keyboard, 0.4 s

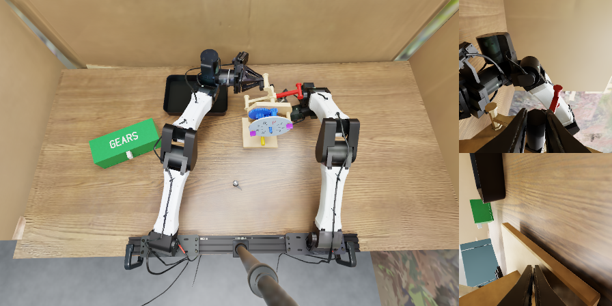R 142 866 441, -87 48 -4, 48 88 3, 0. L 97 691 508, 100 0 -10, 0 -100 0, 17. Camera 893, -1 94 33, 100 1 0

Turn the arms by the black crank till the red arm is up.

R> a1 f4 s1 l1 L> a15 f3 s1 x5
